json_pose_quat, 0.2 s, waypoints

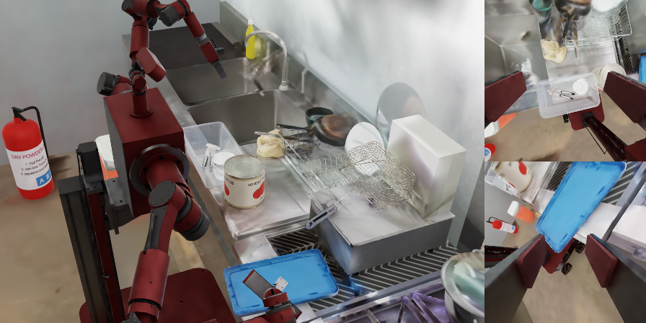R 186 -553 164, 27 64 -72, 52 -73 -45, 45. L 392 363 404, 42 -21 -88, -20 -97 14, 92. Camera -265 -1450 1291, 31 76 -56, 92 -38 0
{"right": {"position": [0.186, -0.553, 0.164], "rotation": [0.301, -0.904, -0.213, -0.218], "gripper": 0.045}, "left": {"position": [0.392, 0.363, 0.404], "rotation": [0.090, 0.967, -0.084, 0.223], "gripper": 0.092}}

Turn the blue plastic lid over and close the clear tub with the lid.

{"right": {"position": [0.162, -0.569, 0.142], "rotation": [0.349, -0.890, -0.093, -0.277]}, "left": {"position": [0.393, 0.362, 0.404], "rotation": [0.088, 0.967, -0.085, 0.224]}}
